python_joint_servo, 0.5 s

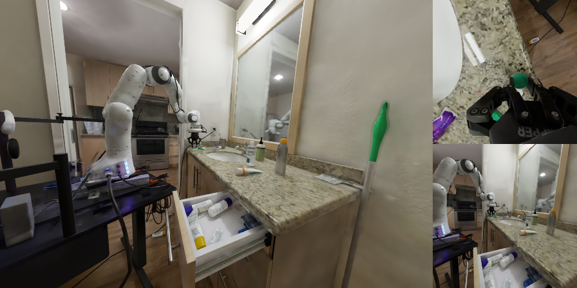R joints -6 23 10 -115 -5 137 -31, -31 600 41, 1 -2 -100, -81 -59 1, 31. Camera 829 -219 232, -58 80 -13, 80 59 5
arm.servo_j([-0.110, 0.406, 0.169, -2.006, -0.092, 2.385, -0.543])
arm.gripper.move(0.031)

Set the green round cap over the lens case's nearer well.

arm.servo_j([-0.111, 0.412, 0.173, -2.005, -0.091, 2.413, -0.540])
arm.gripper.move(0.000)
